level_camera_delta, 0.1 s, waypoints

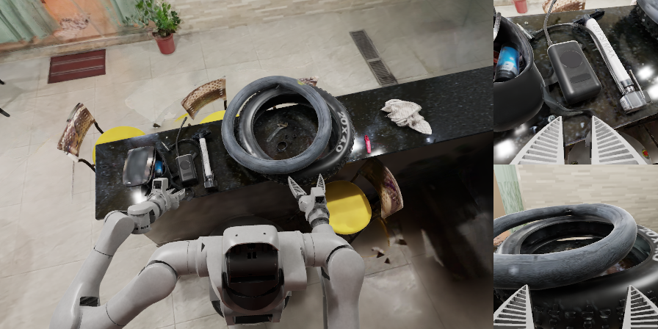R 238 1083 493, -7 39 92, 100 0 8, 118. L -302 1146 460, 13 80 59, 99 -10 -8, 35. Camera 1231, 0 89 46, 100 1 0

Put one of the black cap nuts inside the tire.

R500500500500500500501 L484508490498501503501
